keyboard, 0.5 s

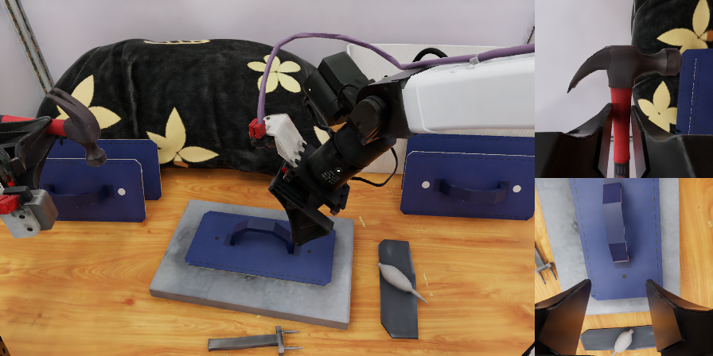R 45 449 407, -56 82 12, 29 6 95, 65. L -306 313 449, 69 1 73, 1 100 -2, 22. Camera 549, -1 67 75, 100 2 0

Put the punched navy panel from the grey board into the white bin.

R> a11 f5 w3 i1 q1 j2 L> x22
